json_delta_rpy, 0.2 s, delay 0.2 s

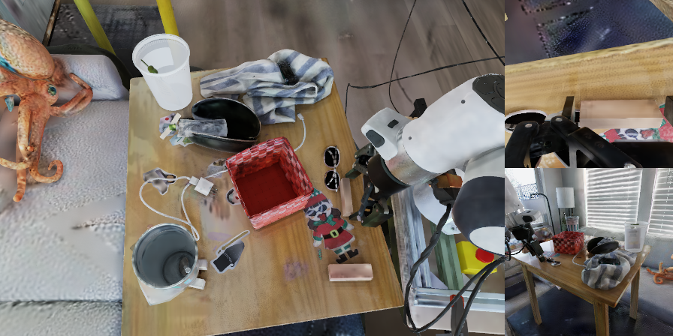R 281 88 11, 27 0 -96, -2 100 0, 87. Camera 461 357 649, 3 -45 -89, -100 -7 0

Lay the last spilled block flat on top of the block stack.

{"arm": {"position": {"x": 0.1, "y": -0.1, "z": 0.3}, "rotation": {"roll": -0.2, "pitch": -0.2, "yaw": 0.0}, "grip": 0.41}}
